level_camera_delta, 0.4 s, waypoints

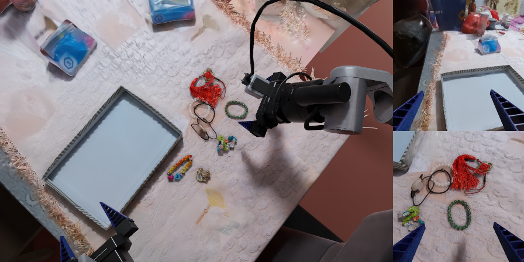R 139 781 249, -56 80 24, 39 0 92, 103. L -234 665 -44, -62 29 73, 75 -5 66, 103. Camera 861, 0 97 22, 100 0 0

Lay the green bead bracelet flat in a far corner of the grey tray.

R495520503500496500464
